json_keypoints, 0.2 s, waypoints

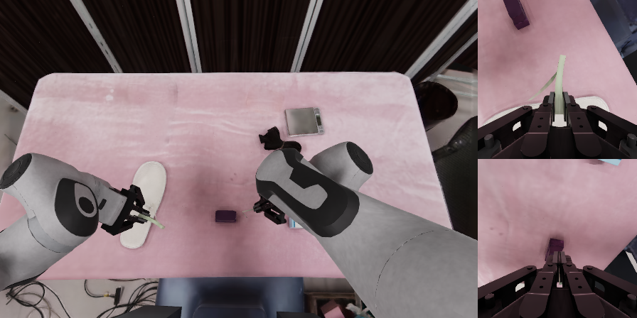R 374 -79 110, -12 48 -87, -96 -27 -2, 1. L 337 233 111, -6 -35 -93, -93 36 -8, 10. Camera 223 -26 854, 36 1 -93, 4 -100 0
{"right": {"points": [388.6, -137.1, 214.1, 384.5, -76.4, 110.1, 363.9, -82.3, 109.8]}, "left": {"points": [344.2, 275.4, 223.5, 323.2, 238.6, 110.3, 351.0, 227.9, 112.5]}}

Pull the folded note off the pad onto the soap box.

{"right": {"points": [354.1, -225.6, 224.0, 373.0, -173.5, 117.1, 352.9, -173.2, 115.6]}, "left": {"points": [339.2, 335.6, 195.7, 321.4, 298.5, 82.5, 339.4, 289.8, 84.3]}}
